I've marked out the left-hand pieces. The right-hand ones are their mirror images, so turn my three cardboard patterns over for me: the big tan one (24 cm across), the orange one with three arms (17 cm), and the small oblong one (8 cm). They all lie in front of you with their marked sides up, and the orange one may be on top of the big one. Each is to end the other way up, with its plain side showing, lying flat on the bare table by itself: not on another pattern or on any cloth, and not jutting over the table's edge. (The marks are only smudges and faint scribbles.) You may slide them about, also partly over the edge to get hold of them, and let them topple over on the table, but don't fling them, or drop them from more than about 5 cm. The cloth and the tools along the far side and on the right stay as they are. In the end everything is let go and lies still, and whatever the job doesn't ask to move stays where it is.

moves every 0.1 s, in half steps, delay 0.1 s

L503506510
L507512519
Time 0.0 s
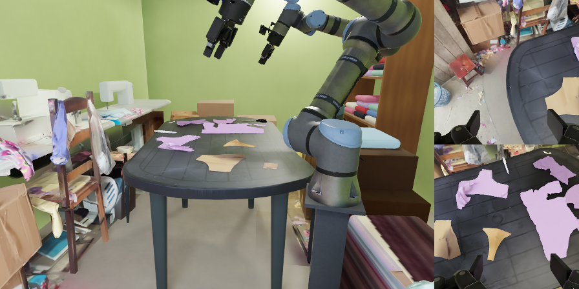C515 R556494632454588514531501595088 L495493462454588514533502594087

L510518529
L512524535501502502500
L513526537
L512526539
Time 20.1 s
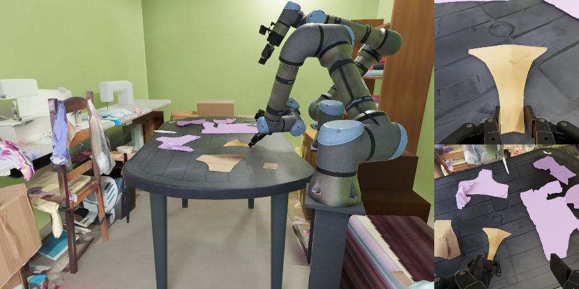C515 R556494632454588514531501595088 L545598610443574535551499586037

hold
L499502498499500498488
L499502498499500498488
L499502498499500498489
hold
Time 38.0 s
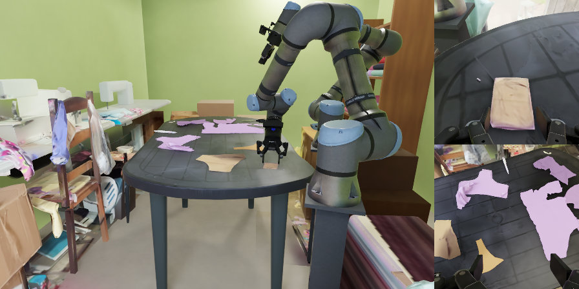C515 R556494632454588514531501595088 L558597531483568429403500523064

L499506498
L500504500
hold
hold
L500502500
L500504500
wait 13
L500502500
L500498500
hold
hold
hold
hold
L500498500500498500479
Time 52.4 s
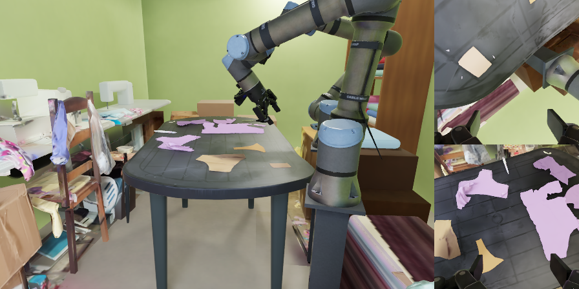C515 R556494632454588514531501595088 L560551532561578514547450572087

L392586507561522519500
L387590503563524523500
L383592496564526529500
L382592490565528533500
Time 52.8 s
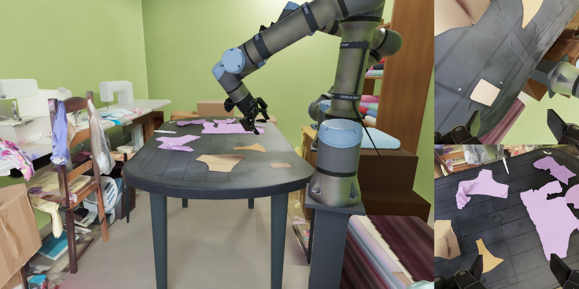C515 R556494632454588514531501595088 L546562533557577528558438553087

L382592483563528539500
L382590476564528543500
L385588469561528547500
L391584463559528551500
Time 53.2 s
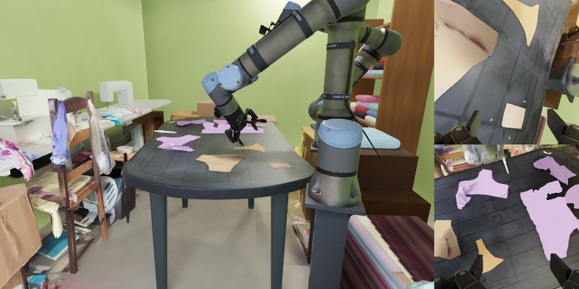C515 R556494632454588514531501595088 L532572531548577542574438528087

L395580458555528553500
L402574454552526555500
L408570453548526555500
L416564450541524557500
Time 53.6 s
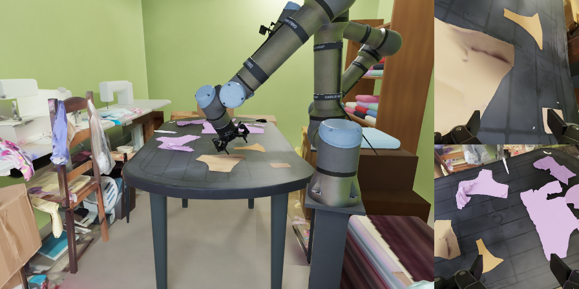C515 R556494632454588514531501595088 L519582526537575555588453505087

L423558451539522556500
L433552452533522555500
L441546454529520552500
L451538457525518548500
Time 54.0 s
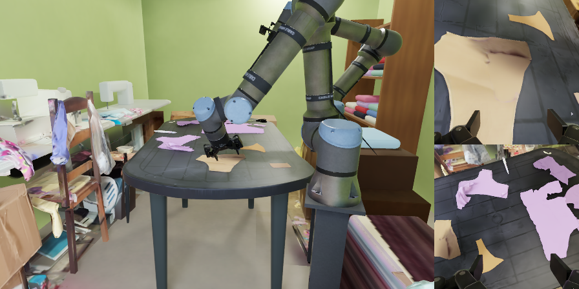C515 R556494632454588514531501595088 L510588521525573563596475490087

L457532460520514541500
L466526467515512536500
L474520473512508528500
L481516481508506521500
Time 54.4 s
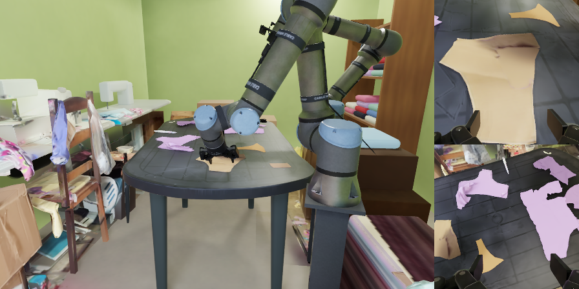C515 R556494632454588514531501595088 L504592516517572568598493483087

L490510487506504513500
L496506493504502507500
L498504497
hold
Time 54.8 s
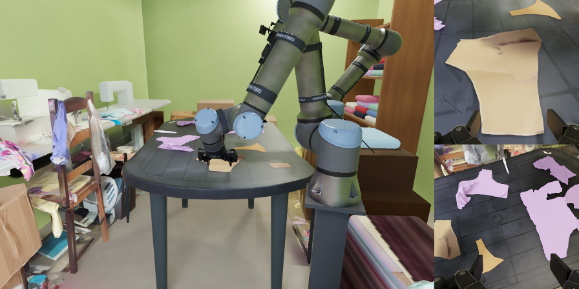C515 R556494632454588514531501595088 L503593515514571569598499481087

hold
hold
hold
hold
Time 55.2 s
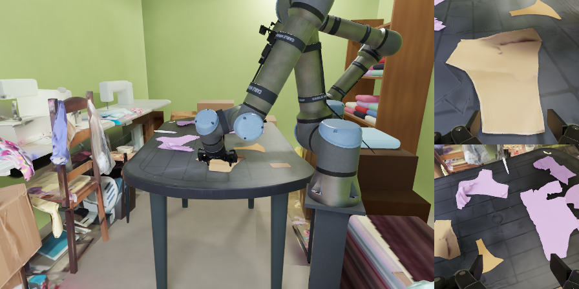C515 R556494632454588514531501595088 L503593515514570570598499481087

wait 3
L500504500
L500508500
L501512502
L503514501
L503514501
L503514501
L501512502
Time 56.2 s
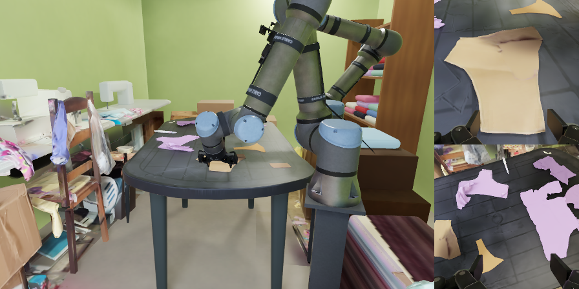C515 R556494632454588514531501595088 L503595515514570570598499481087

L500512500
L500510500
L500510500
L500510500
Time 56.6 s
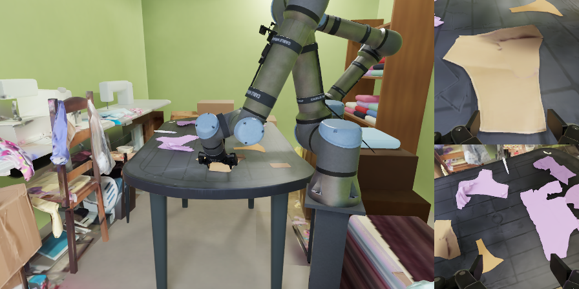C515 R556494632454588514531501595088 L503596515514570570598499481087

L500510500
L500508500
L500508500
L500508500
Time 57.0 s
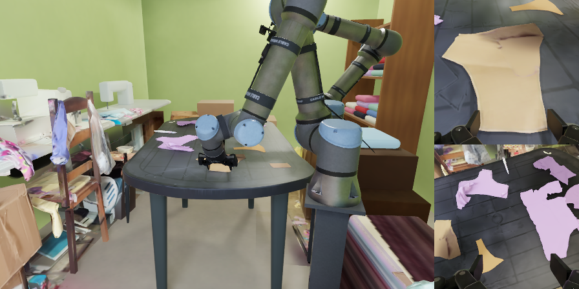C515 R556494632454588514531501595088 L503598515514570570598499481087

L500508500
L500508500
L500508500
L501508502
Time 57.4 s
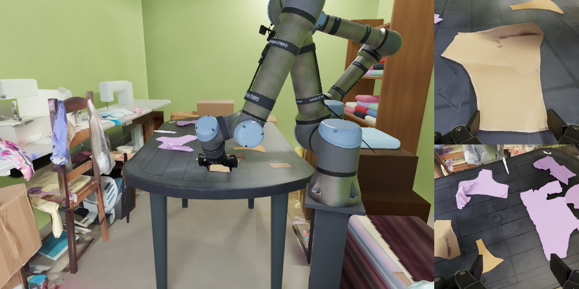C515 R556494632454588514531501595088 L503598515514570570598499481087

L501506502
L501504502
L503504501
L503504498
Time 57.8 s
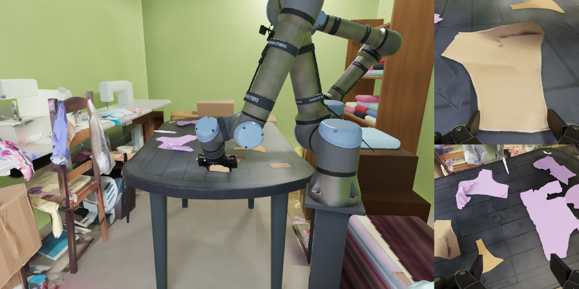C515 R556494632454588514531501595088 L503599515514570570598499482087

L503504498
L503504498
L503504498
L503504498
L503504498
L503504498
L503504498
L503504498
L503504498
L503504498
L503504498497500499483
L503504498497500499483
L503504498497500499483
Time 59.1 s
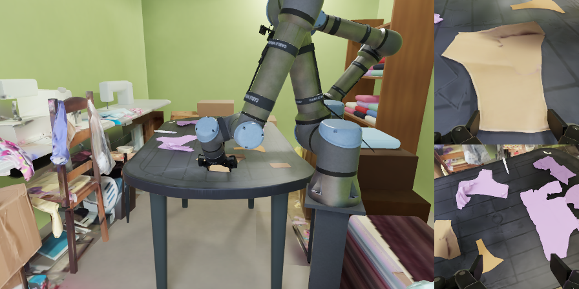C515 R556494632454588514531501595088 L503599515513570570598499482088

L503504498
L505498497500502500485
L500500500500500500487
L500500500500500500487
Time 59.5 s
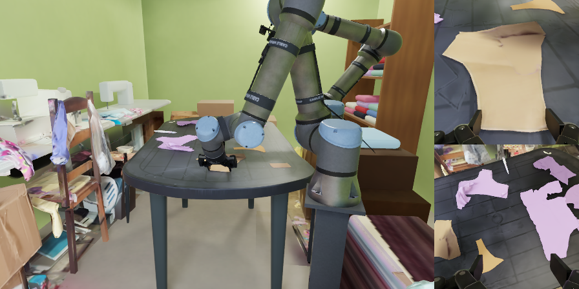C515 R556494632454588514531501595088 L503598515514570570598499482083

L500500500500500500488
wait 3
L500488500
L500476500
L500476500
L497476499498500501490
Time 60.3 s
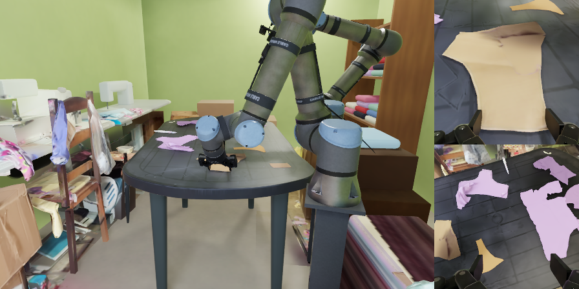C515 R556494632454588514531501595088 L503597515514570570598499482083

L497480499496500500490
L496478498493500500490
L498476497488500500490
L498468497486500499490
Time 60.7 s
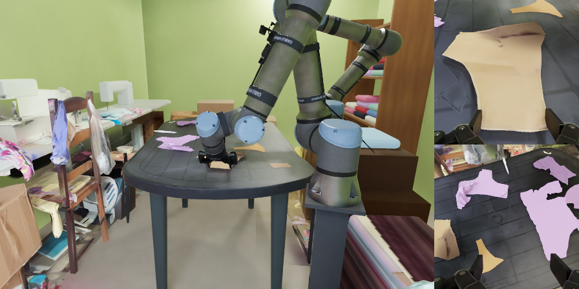C515 R556494632454588514531501595088 L503595515514571569598498482083

L498462497483500499490
L498460497483500499490
L497456495482500497490
L499454494480500498490
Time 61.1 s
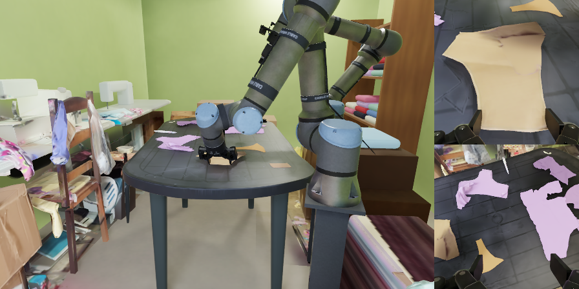C515 R556494632454588514531501595088 L503590514514576564598496482083

L499458494480500498490
L499456494478500499490
L499454494477500497490
L497452495476500498490
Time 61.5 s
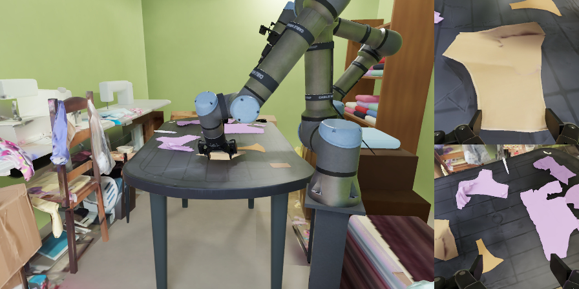C515 R556494632454588514531501595088 L503585513515581556598493483083

L498460497480500498490
L498458497478500499490
L498458497478500499490
L497454495476500498490
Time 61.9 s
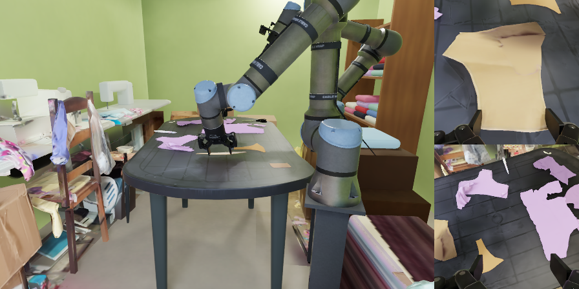C515 R556494632454588514531501595088 L503580513516586548598491484083

L497460495480500498490
L497458495477500497490
L499456494477500497490
L499452494476500498490
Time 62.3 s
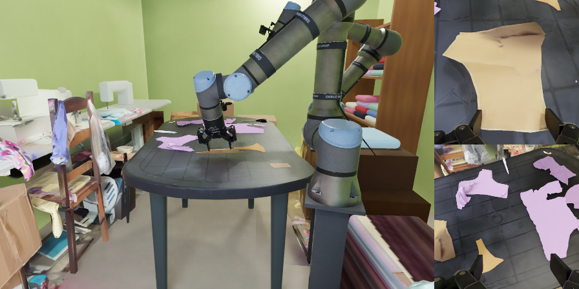C515 R556494632454588514531501595088 L503576512517589541598488485083

L498458497478500499490
L498456497477500497490
L498456497476500498490
L498452497475500497490
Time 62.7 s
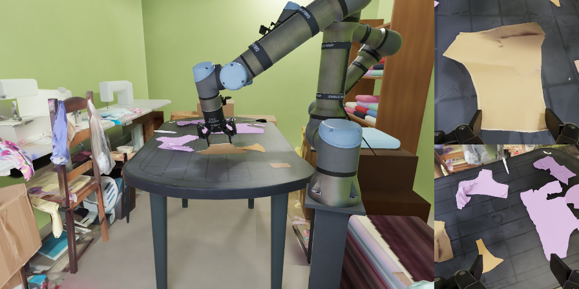C515 R556494632454588514531501595088 L503571512518593533598485486083

L498458497477500497490
L498456497476500498490
L498454497476500498490
L498452497473500498490
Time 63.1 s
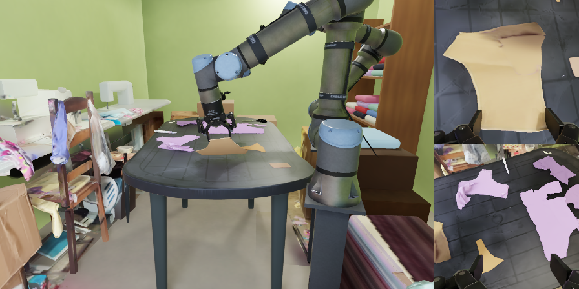C515 R556494632454588514531501595088 L503566511520595523598483488083

L498458497476500498490
L498456497473500498490
L498456497473500498490
L498452497470500497490
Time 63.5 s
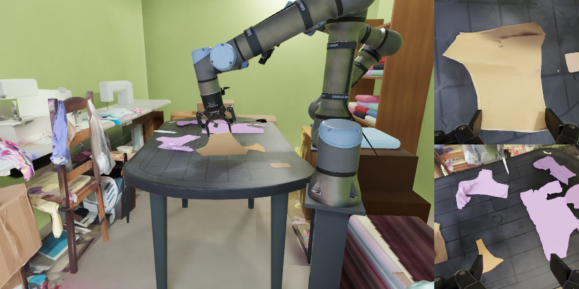C515 R556494632454588514531501595088 L503561511521597513598480490083

L498458497473500498490
L498456497470500497490
L498456497468500498490
L496452498466500497490
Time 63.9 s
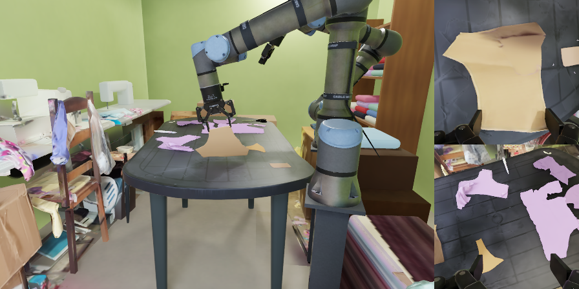C515 R556494632454588514531501595088 L503555510522597499597478493083

L497460499470500497490
L497458499467500496490
L497456499465500496490
L497452499462500495490
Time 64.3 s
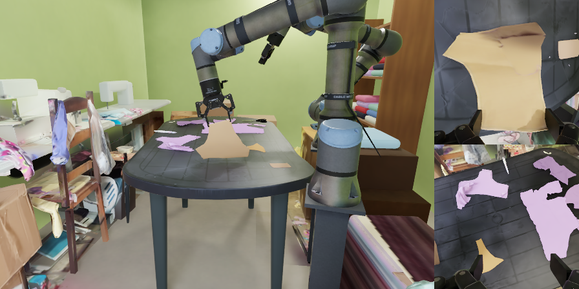C515 R556494632454588514531501595088 L503551510524596488597475496083

L497462499470500497490
L497460499465500496490
L497458499460500496490
L497462499462500495490
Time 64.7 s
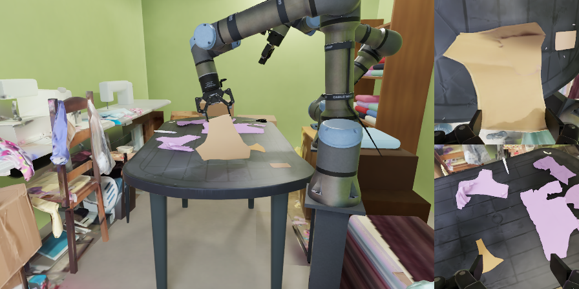C515 R556494632454588514531501595088 L503546510526593474596473500083

L496460500453500496490
L497460502447500494490
L495462503440500494490
L496466505435500493490
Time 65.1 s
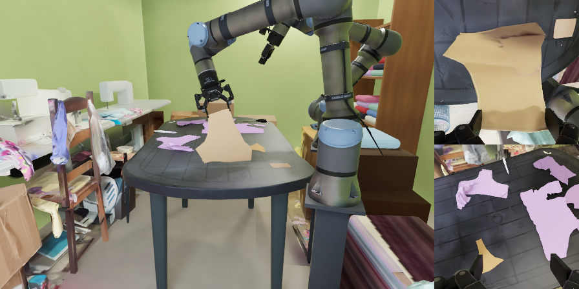C515 R556494632454588514531501595088 L503541510529583453595471507083

L494474506433500494490
L494480506432500492490
L494490509432500492490
L494498509432500492490
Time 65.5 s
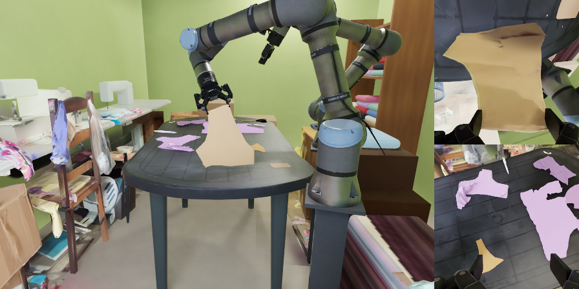C515 R556494632454588514531501595088 L502539510532569434594470515083

L495510510432500492490
L495520510432502492490
L495520510447502494490
L496522509455502495490
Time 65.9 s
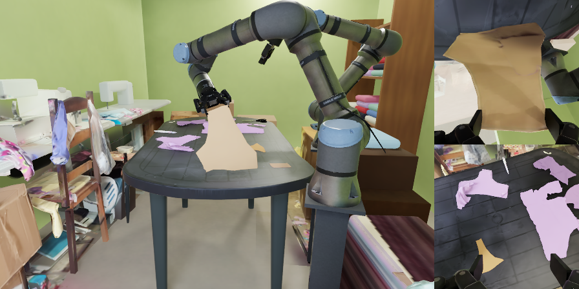C515 R556494632454588514531501595088 L502541511534546418593472523083

L495524508460502496490
L495526508463500497490
L495526508467500496490
L497524507472500496490
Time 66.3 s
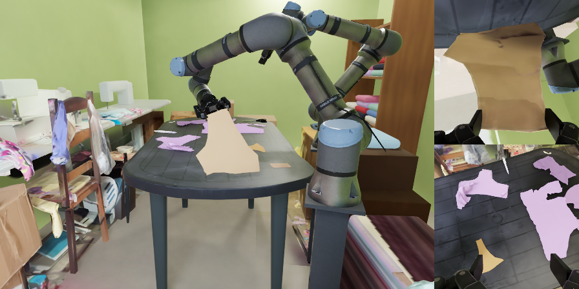C515 R556494632454588514531501595088 L502544512535532412593475527083

L497522507477500497490
L498522504480500498490
L498520504483502499490
L498518504485502498490
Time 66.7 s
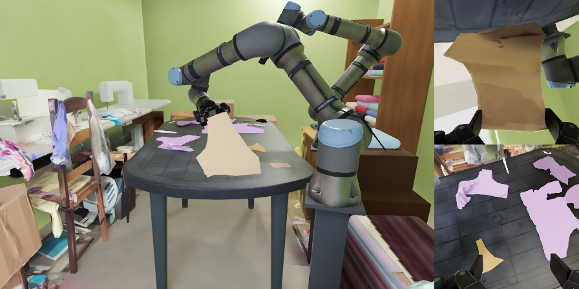C515 R556494632454588514531501595088 L501546513535523409592476530083

L498516504487502498490
L498514504490500499490
L498512504493500500490
L498510504493500500490
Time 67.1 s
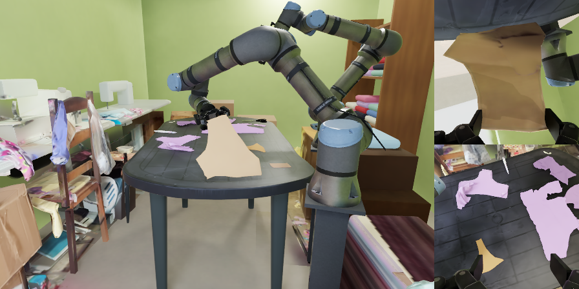C515 R556494632454588514531501595088 L501548513535518408592477531083

L499510503
L498510501
L498508501
L498508501497500499490
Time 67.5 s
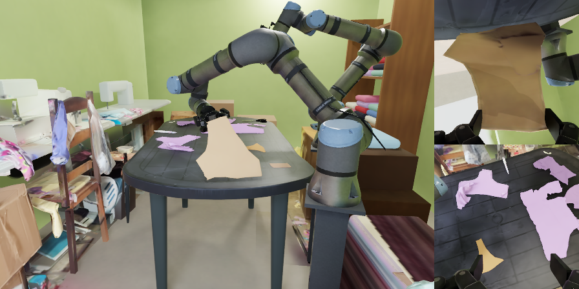C515 R556494632454588514531501595088 L501550513535516408592478532083

L498508501
L498508501
L498508501497500499490
L498508501
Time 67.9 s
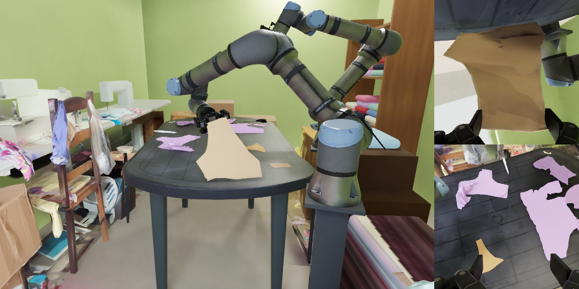C515 R556494632454588514531501595088 L501551513536515408592478532083

L498508501496502500490
L498506501
L498506501
L499506503
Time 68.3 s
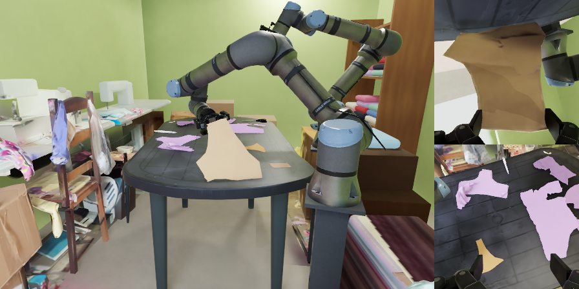C515 R556494632454588514531501595088 L501552513535513407592478532083

L499506503
L499504503
hold
hold
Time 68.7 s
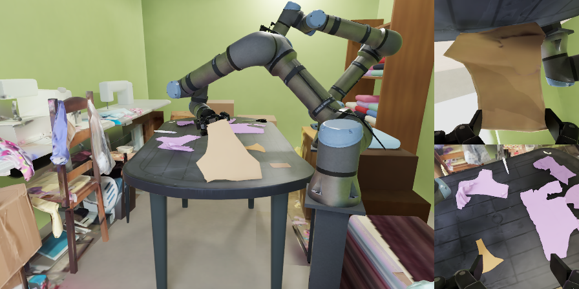C515 R556494632454588514531501595088 L501552513535513407592478532083

hold
L498500501500500500514
L498500501500500500505
L496494505500500500505
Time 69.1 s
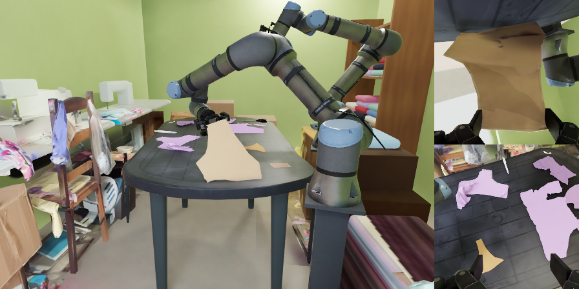C515 R556494632454588514531501595088 L501553514535513407592478532083

L494486509499500498505
L492476510
L493466511
L493460511
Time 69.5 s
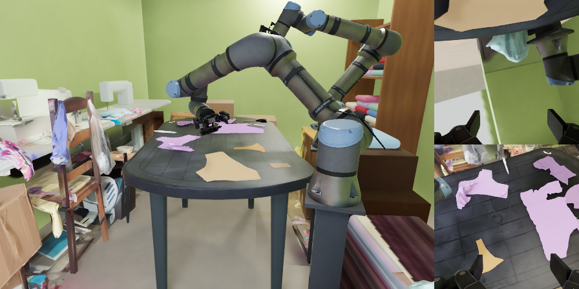C515 R556494632454588514531501595088 L500551515535512407592478532088

L495462510
L495472508
L499482505
L499490503
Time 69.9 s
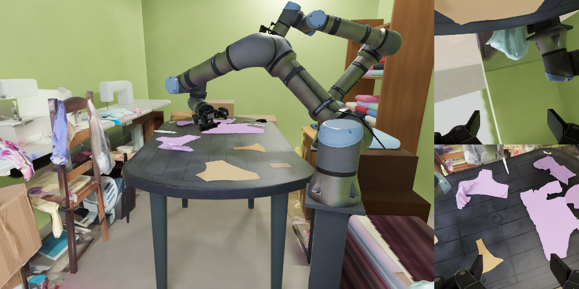C515 R556494632454588514531501595088 L499547516535512407592478531088

L501494502
hold
hold
hold
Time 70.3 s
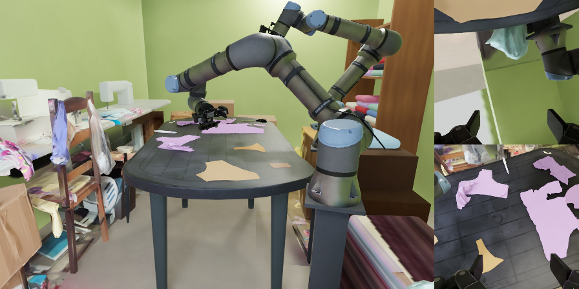C515 R556494632454588514531501595088 L499546516535512407592478532088

L501500495501496502500
L499496482507490508500
L497492464516480514500
L495486442527470521500
L495482423539458530500
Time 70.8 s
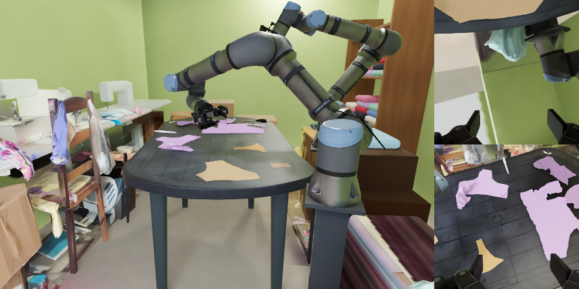C515 R556494632454588514531501595088 L499545514539517410591480536088

L493480408549448538500
L489478397558440549500
L486478392565434557500
L479476389570432565500
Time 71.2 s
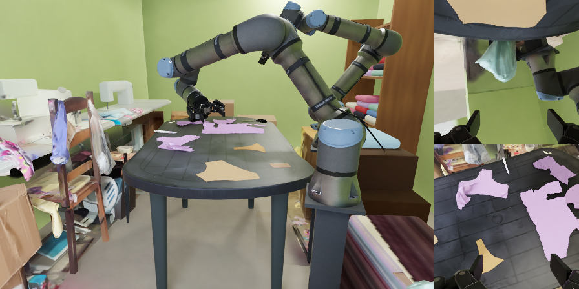C515 R556494632454588514531501595088 L498543502553542426584485552088

L473474390571432571500
L468472393571434579500
L461466397569440582500
L459462401564444585500
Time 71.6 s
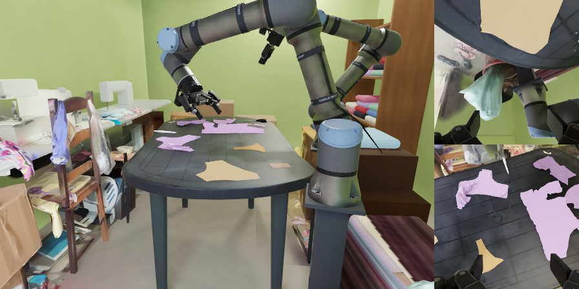C515 R556494632454588514531501595088 L495540489552576460570490571088

L456456405557452587500
L458452411549458585500
L460450419539464579500
L466452429531470570500
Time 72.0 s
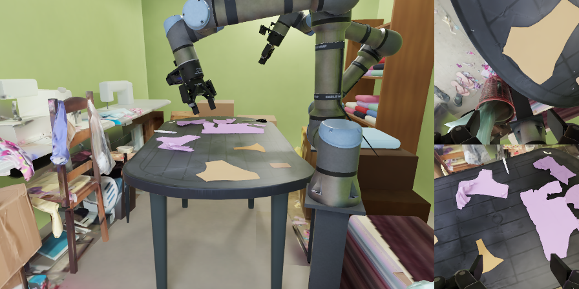C515 R556494632454588514531501595088 L490535478526596489557494582088

L474458441524478558500
L480468456514484543500
L487480471509490527500
L494488483505494516500
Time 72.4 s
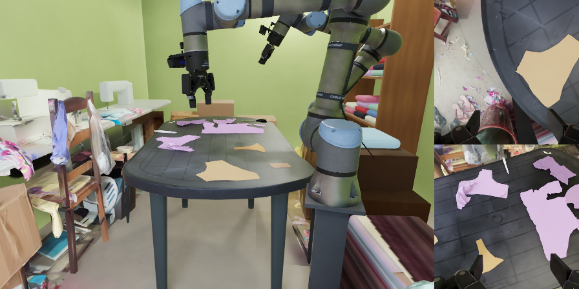C515 R556494632454588514531501595088 L487530472503600499550499587088

L497494490502498508500
L499498494
hold
hold
